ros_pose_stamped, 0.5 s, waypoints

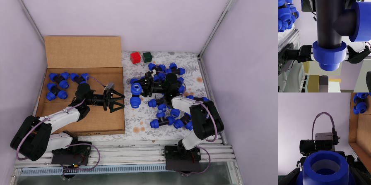R 283 -17 240, 1 100 -2, -2 -2 -100, 55. L 189 46 238, -1 -100 -1, 4 -2 100, 92. Camera -182 3 989, 50 -5 -87, 3 -100 7
right_pose: {position: {x: 0.2826, y: -0.0169, z: 0.2398}, orientation: {x: -0.713, y: 0.010, z: 0.004, w: 0.701}}
right_gripper: {position: 0.0547}
left_pose: {position: {x: 0.1891, y: 0.0465, z: 0.2382}, orientation: {x: 0.712, y: 0.010, z: -0.018, w: 0.702}}
left_gripper: {position: 0.0923}

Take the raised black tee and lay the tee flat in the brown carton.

right_pose: {position: {x: 0.2830, y: -0.0169, z: 0.2398}, orientation: {x: -0.713, y: 0.011, z: 0.003, w: 0.701}}
right_gripper: {position: 0.0403}
left_pose: {position: {x: 0.1864, y: -0.0195, z: 0.2433}, orientation: {x: 0.703, y: 0.005, z: -0.022, w: 0.711}}
left_gripper: {position: 0.0927}
